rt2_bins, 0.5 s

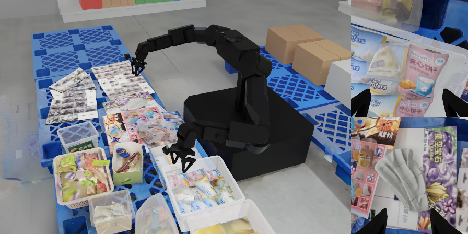R 425 -495 232, 44 26 -86, 17 -96 -20, 47. L 452 388 203, 27 17 -95, 22 -97 -11, 79. Camera 867 1484 1270, -28 -78 -56, -94 34 0

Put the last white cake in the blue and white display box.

0 128 128 128 128 128 128 132 115 169 105 113 131 197 51
